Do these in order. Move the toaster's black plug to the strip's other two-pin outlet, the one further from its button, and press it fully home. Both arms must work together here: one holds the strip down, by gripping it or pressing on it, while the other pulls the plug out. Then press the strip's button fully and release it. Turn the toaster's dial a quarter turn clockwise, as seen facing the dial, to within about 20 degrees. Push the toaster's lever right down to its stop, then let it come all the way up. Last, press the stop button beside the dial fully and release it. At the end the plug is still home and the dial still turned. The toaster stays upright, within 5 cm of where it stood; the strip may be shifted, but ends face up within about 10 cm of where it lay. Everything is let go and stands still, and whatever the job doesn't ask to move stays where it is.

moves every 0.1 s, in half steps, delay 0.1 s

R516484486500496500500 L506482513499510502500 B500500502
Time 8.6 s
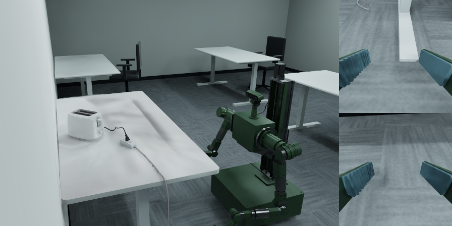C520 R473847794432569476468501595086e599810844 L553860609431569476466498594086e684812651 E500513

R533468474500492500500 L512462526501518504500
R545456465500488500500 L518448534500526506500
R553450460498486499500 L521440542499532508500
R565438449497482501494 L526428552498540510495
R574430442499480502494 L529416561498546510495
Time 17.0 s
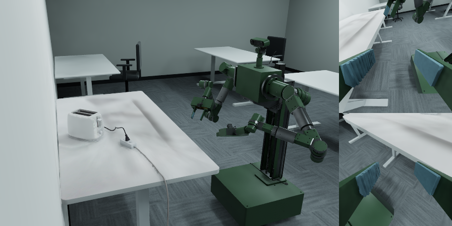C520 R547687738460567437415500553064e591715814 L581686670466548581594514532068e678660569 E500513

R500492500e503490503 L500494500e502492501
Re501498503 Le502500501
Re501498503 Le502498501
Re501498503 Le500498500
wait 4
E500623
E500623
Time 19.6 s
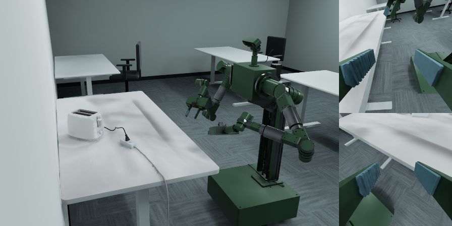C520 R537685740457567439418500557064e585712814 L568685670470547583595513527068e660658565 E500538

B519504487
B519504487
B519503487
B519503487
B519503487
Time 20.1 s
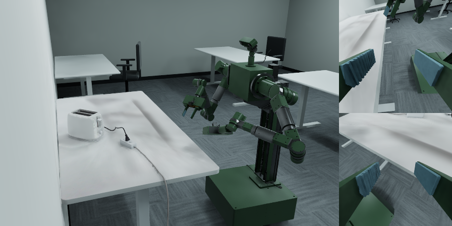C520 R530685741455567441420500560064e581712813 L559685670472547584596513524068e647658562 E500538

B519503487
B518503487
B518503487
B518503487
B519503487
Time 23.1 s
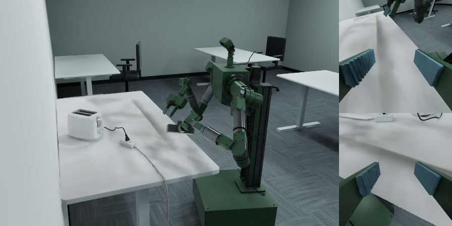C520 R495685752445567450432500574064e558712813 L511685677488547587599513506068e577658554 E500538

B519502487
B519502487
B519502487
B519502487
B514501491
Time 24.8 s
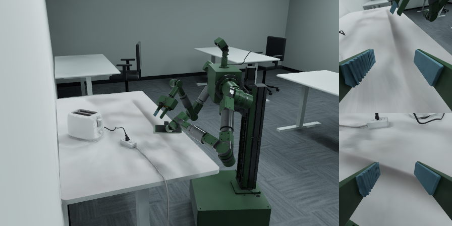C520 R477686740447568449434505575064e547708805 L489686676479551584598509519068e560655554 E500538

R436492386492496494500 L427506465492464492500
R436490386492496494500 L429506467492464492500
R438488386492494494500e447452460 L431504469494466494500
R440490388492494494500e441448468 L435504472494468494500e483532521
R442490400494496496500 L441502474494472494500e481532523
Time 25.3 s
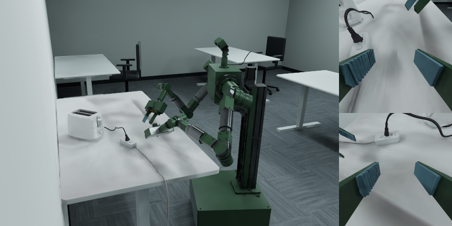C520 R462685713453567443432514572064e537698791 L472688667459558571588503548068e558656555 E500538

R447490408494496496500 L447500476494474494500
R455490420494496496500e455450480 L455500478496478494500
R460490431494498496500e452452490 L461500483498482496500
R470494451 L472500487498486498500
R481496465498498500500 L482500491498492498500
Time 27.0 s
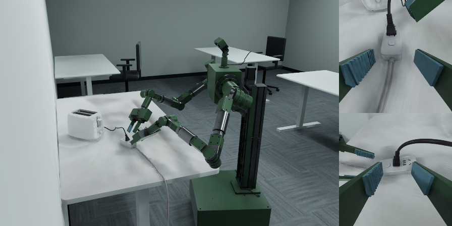C520 R439687678459566437431523568052e519677781 L448695661445565553570500572068e547667566 E500538

R479518473500500500491e486476493 L473524519
R485516479500500500491e486480497 L481518517
R489514484500500500494 L485516515
R492510488500500500495 L490512512
R496506492 L492506510
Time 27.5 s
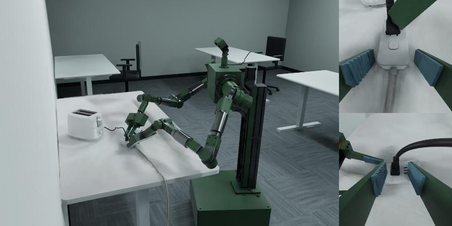C520 R434692673459566437431523569038e517672778 L443701665445565553570500572068e543671571 E500538

R498502496 L496502504
hold
hold
hold
R498502494502500500495 L498498498500500500489
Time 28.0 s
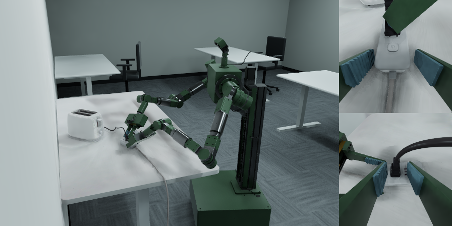C520 R434693672459566437431523569036e517671778 L442701666445565553570500572068e543672572 E500538

R496504490502500502495 L498498494500500500489
R498502488500500502494 L498500496500500500474
R498504490500500500495 L498500498500500500477
R496504498500500500471 L500498500500500500488
R496502504500500500472 L500498500500500500488
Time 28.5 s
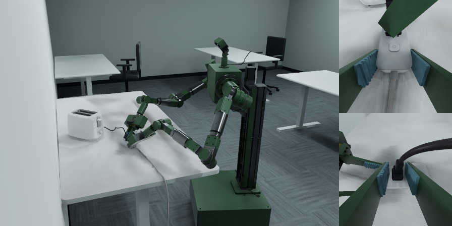C520 R433694670459566437431522569025e516670776 L442701665445565553570500572049e543672572 E500538

R498500504500500500481 L500498500500500500488
R498498500500500500482
R500500500500500500482
hold
R500484498
R502466496
R498466498504500506490
R494470502508500512490
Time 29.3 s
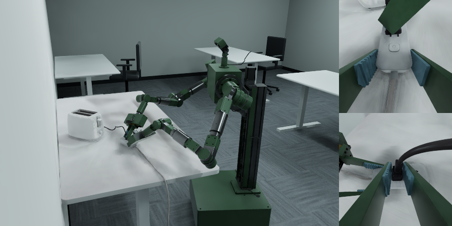C520 R433691670458566438431521569020e516669776 L442700666445565553570501571049e542672572 E500538

R492484506511502520490
R488494510515502529490
R490504512513500524490
R492506512509500518490
R494506512506502510490
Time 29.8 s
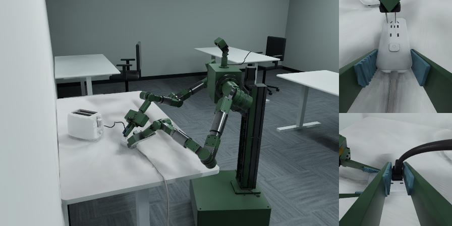C520 R431688672445563444429500570020e516670776 L442701665446565553570500571049e542672572 E500538

R498506506504500506490
R500502504
hold
hold
hold
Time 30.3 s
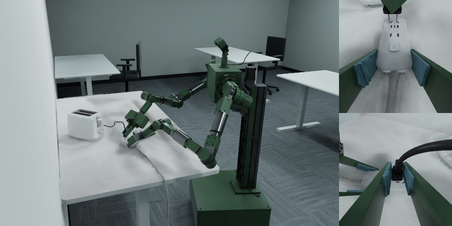C520 R430688673443561446429496570020e517672778 L442701665446565553570500571049e542672572 E500538

hold
R500502502
R500506504
R500506504
R500504504
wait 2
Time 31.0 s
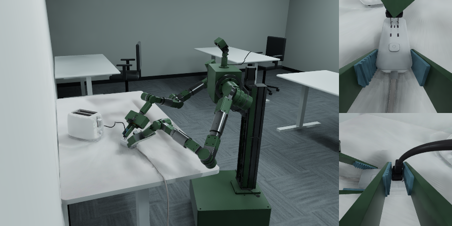C520 R430690674443562446429496570020e517673778 L442701665446565553570500571049e542672572 E500538

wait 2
R498506500
R498514502
R500512502
R500510502
R500512500
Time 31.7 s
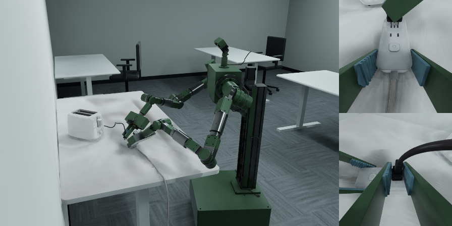C520 R430692674442561446429495570020e517673779 L442701665446565553570500571049e542672572 E500538

R500516500
R500516500
R500514500
R502512502
R504512502
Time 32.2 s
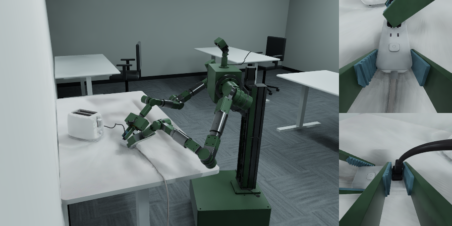C520 R429694673442560445429495570020e518675779 L441701665445565553570500572049e542672572 E500538

R504508502
R502506502
R502504502
R502504502
R502504502
R502504500
R502504500
R500504502
R500504502
R502504502
R502500502500500500518 L502498502
R500494502500500500518 L502498506
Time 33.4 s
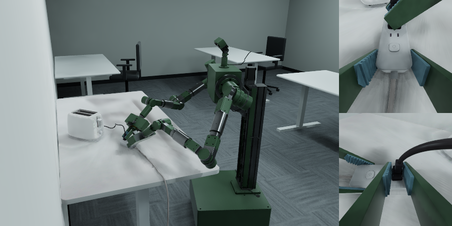C520 R430695674442560445429495570023e519676780 L441701665445565553570500572049e542672572 E500538

R514486512502500498511 L500498504500500500514
R525476523 L500498502500500500509
R535464537 L500484502
R540456549 L500470504
R541454578498494498500 L496462506502498500500
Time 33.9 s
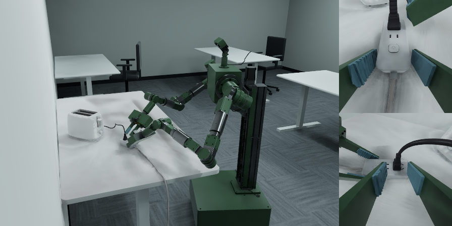C520 R436689680443561446428495570037e519680784 L442700665445565552570501572058e542671572 E500538

R542456604498488498500 L494462508502496498500
R542458620498488496500 L492480508508490492460
R544458622498488496500 L490496510514486489460
R540462612498490498500 L494502510512488488460
R536466599500492498500 L496502508508490492476
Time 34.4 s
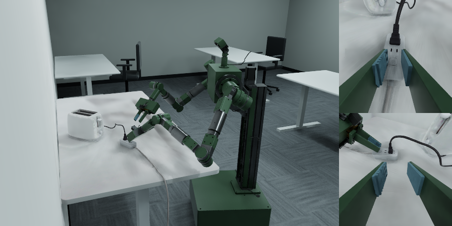C520 R447678704449561439422498563037e518688801 L440693667444564553564493576023e539671574 E500538

R529472577500492498500 L498498504504496496492
R520476561498494498500
R514484545
R511488530500498498500
R505494516
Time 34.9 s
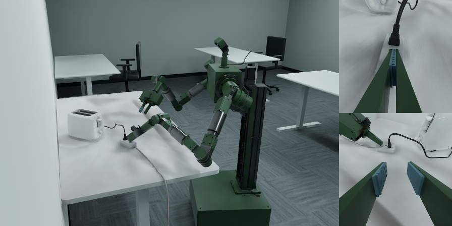C520 R455671724455562436418500558037e517690814 L439694668445564553561487578000e538672576 E500538

R500498504
hold
hold
L498506502
L498512502
L500512500
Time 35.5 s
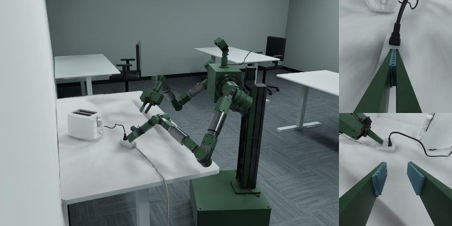C520 R455671725455562436418500557037e517690815 L439694668445565553561487578000e538672576 E500538

L500512500
L500506502
L502502502
hold
hold
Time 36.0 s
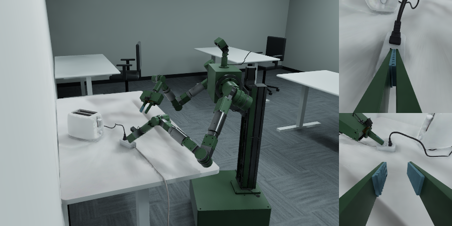C520 R455671725455562436418500557037e517690815 L439695668444564553561488578000e539673576 E500538

L500502500
L500504500
L500480498500500500514
L500456496500500500507
L484442499506498494508
L468436501512496490508
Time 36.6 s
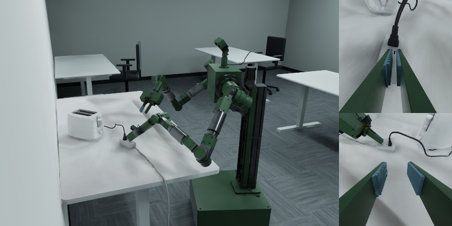C520 R455671725455562436418500557037e517690815 L439691668446565554561486578009e537671577 E500538

L438446502527494481515
L416456507539492471512
L407474517539490469508
L411492527537492473505
L421506533533494477500
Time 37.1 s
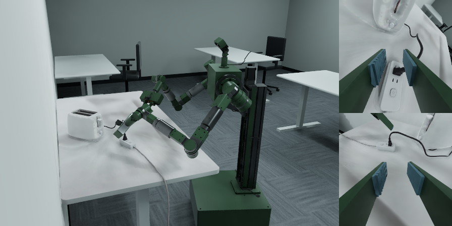C520 R455671725455562436418500557037e517690815 L420681670455558567549453573030e524664585 E500538

L429516533529494477500e451504580
L437516534525494481500e455500578
L445516532521496483500
L453512526519498487500
L457506524516496489500
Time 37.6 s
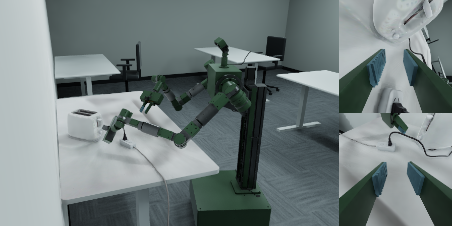C520 R455671725455562436418500557037e517690815 L403687677461549578534429562031e512663603 E500538

L467506519512496490500
L473504515510498492500
L480502509508500494500
L486498509506500496500
L494498506
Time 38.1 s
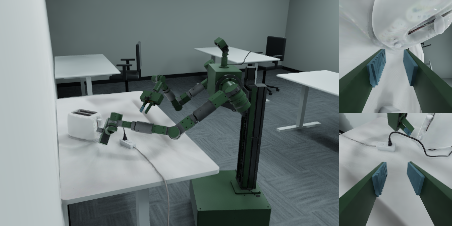C520 R455671725455562436418500557037e517690815 L395689681463544582527421555031e505658613 E500538

hold
hold
hold
L499510518
L499522534
L496518542
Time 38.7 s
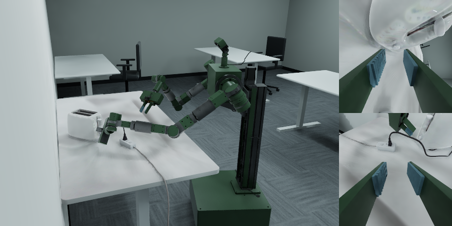C520 R455671725455562436418500557037e517690815 L395689684463543582527420554031e504658616 E500538

L491512540
L489510534
L489506528
L491506518
L494502512
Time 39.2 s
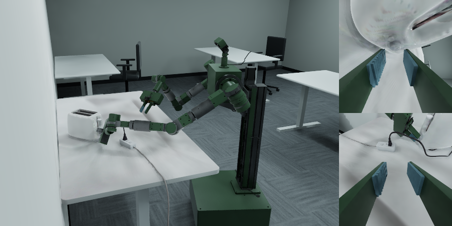C520 R455671725455562436418500557037e517690815 L393694692464543582527420554031e502656623 E500538

L498500506
hold
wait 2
L500504504
L502506508
L502504506500498500477
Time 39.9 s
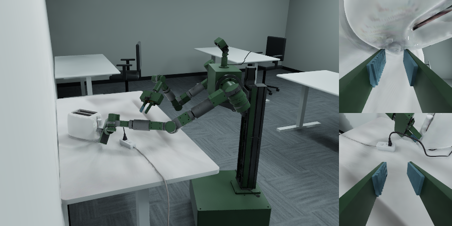C520 R455671725455562436418500557037e517690815 L392694693464543582527420554031e501655625 E500538

L502502500500498500477
L502500500500500500490
L500498500500500500490
L500498500500500500490
hold
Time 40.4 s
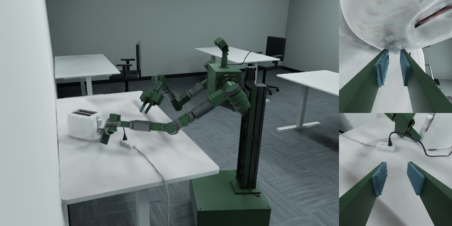C520 R455671725455562436418500557037e517690815 L392695694463543582527420554020e502657624 E500538

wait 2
L500500498488500506490
L498502496475500513490
L498504496467500517490
L498504496461500519490
L498500496453500522490
L496498494449500526490
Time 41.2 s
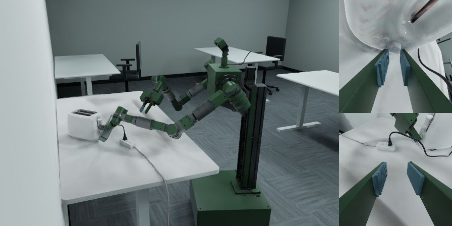C520 R455671725455562436418500557037e517690815 L392695694456559568536442573020e503658620 E500538

L496500492447500528490e500496494
L498502492445502528490e500502508
L498502496445500526490
L498498500445500528490
L500498502447502528490
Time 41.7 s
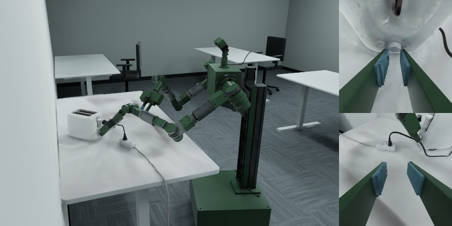C520 R455671725455562436418500557037e517690815 L391696692439572534544495590020e503658620 E500538

L500502498449500524490e508538550
L498502496453500522490e512550556
L500504498459500521490
L500502498465500517490
L500500498471500515490e513532536
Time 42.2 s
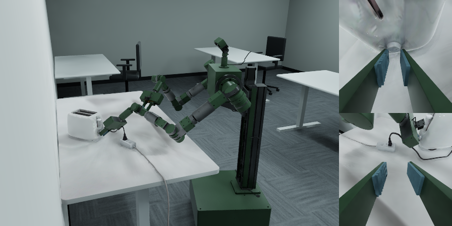C520 R455671725455562436418500557037e517690815 L391696691424565503540542581020e504663629 E500538

L500500500484500507490e515532529
L502504502
hold
hold
hold
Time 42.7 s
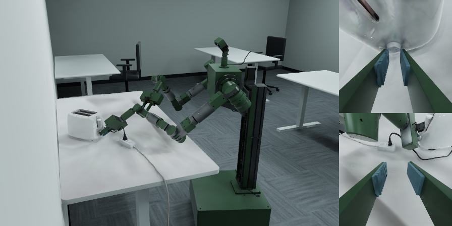C520 R455671725455562436418500557037e517690815 L390696690421561497537553576020e505667633 E500538

L500500500500500500514
L498498498500500500509
L506488494508500496500e512520506
L512478492518500491500e514522501
L518460493530502491493
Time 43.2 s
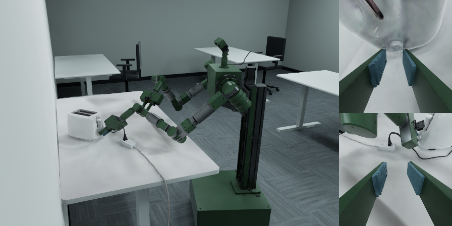C520 R455671725455562436418500557037e517690815 L391695690422563499538548579028e506669633 E500538

L520440493536502491493
L514424493538502497485
L512412498540504505487
L502412500538506507491
L494418504534504505494
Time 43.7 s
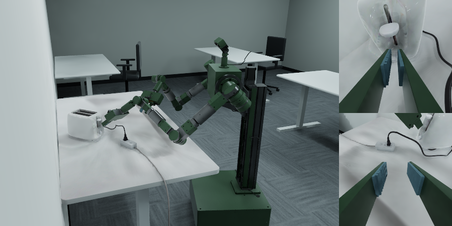C520 R455671725455562436418500557037e517690815 L395676690424561524543518589008e508670626 E500538

L478436513526502501495
L463452523522504501500
L471498517512502500500
L486538507506500500500
L494556504
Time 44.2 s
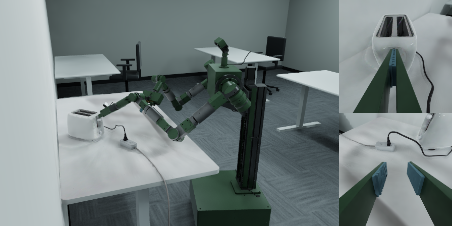C520 R455671725455562436418500557037e517690815 L389667693424553537544501590000e507668626 E500538

L498556504
L500552502
L500544502
L500536502
L500530500
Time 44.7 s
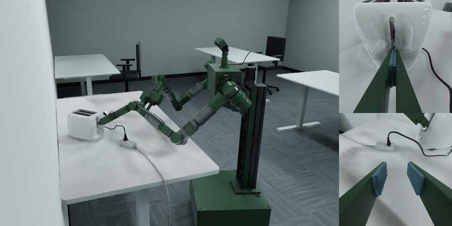C520 R455671725455562436418500557037e517690815 L388679694424553537544501590000e510674627 E500538

L500520500
L500514500
L502508500e504506510
L502506498e502504510
L500506498
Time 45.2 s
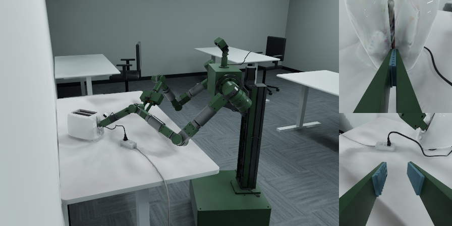C520 R455671725455562436418500557037e517690815 L388681694423551538544501590000e512676628 E500538

L502504500
L502504500
L502506500
L502506498
L502504498
L500482500
L500460500
L500442500
L500434500498500498500
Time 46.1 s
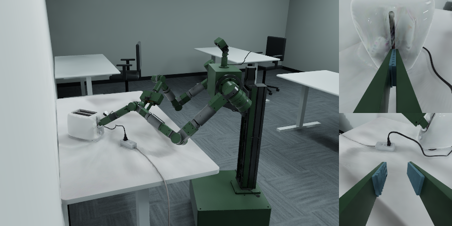C520 R455671725455562436418500557037e517690815 L388677694424553537544501590000e510674628 E500538

L506440496
L510446490
L527482481498500498500
L539512471498500496500
L529552467494500488500
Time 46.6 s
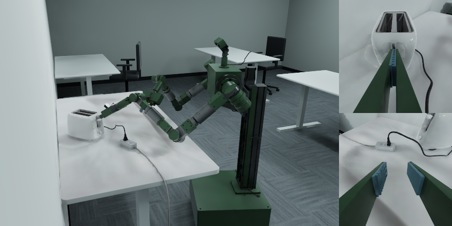C520 R455671725455562436418500557037e517690815 L391666692425555537545501589000e507669626 E500538

L513576466491500482500
L507574474493500484500
L505566482494500488500
L502558492494500492500
L500552500496500494500
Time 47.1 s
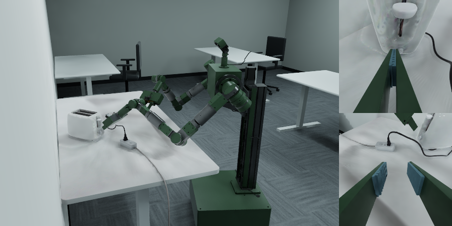C520 R455671725455562436418500557037e517690815 L396684685433566533545501589000e510672622 E500538

L496544504498500494500
L494538502
L488520506e497502520
L482510509e491494526
L484502509
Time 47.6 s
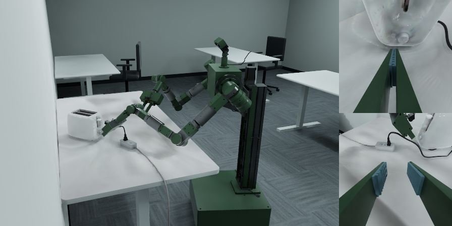C520 R455671725455562436418500557037e517690815 L394694686435569532545500589000e511674625 E500538

L490500508
L494500504
hold
hold
hold
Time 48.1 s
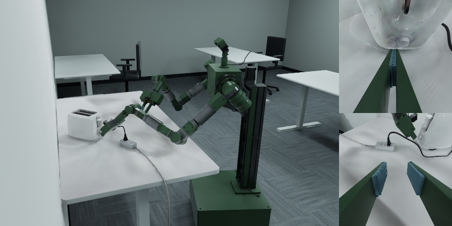C520 R455671725455562436418500557037e517690815 L392695687435569532545500589000e510673627 E500538

L496498500
L494496500
L492494500
L492496500
L492496500
L492496502
